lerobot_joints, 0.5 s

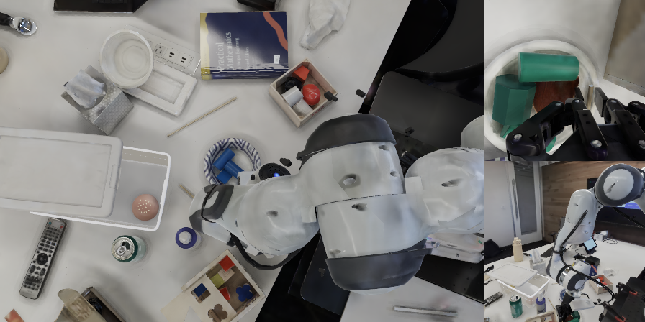R joints 30 45 -2 -129 121 163 -72, 385 204 33, 10 34 -93, 31 88 36, 21. Camera 355 257 1264, 7 -19 -98, -93 -38 0
{"j1.pos": 30.3, "j2.pos": 44.7, "j3.pos": -1.6, "j4.pos": -128.9, "j5.pos": 120.6, "j6.pos": 162.8, "j7.pos": -72.1, "grip.pos": 24}

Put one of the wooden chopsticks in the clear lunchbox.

{"j1.pos": 30.2, "j2.pos": 44.3, "j3.pos": -1.6, "j4.pos": -129.2, "j5.pos": 120.6, "j6.pos": 162.8, "j7.pos": -72.1, "grip.pos": 0}
